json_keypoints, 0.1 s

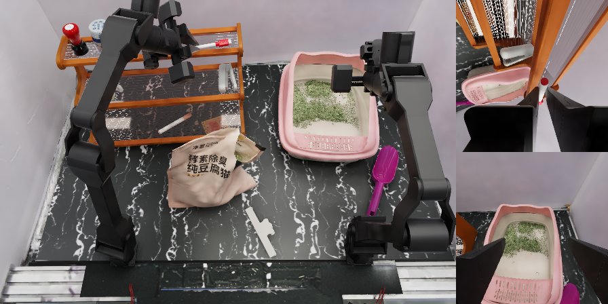R 353 -313 291, 78 -2 -62, -2 -100 0, 86. L 427 100 326, 51 -56 -66, 85 18 50, 7. Camera -270 -11 951, 53 4 -85, 0 -100 -4
{"right": {"points": [258.7, -311.4, 366.1, 353.7, -260.4, 291.3, 351.6, -366.3, 291.5]}, "left": {"points": [366.5, 166.6, 404.6, 438.9, 102.3, 332.5, 416.0, 97.4, 318.9]}}

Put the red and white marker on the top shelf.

{"right": {"points": [258.6, -311.5, 365.9, 353.7, -260.4, 291.4, 351.6, -366.3, 291.5]}, "left": {"points": [397.0, 162.9, 400.8, 466.0, 96.3, 328.0, 449.8, 95.2, 316.4]}}
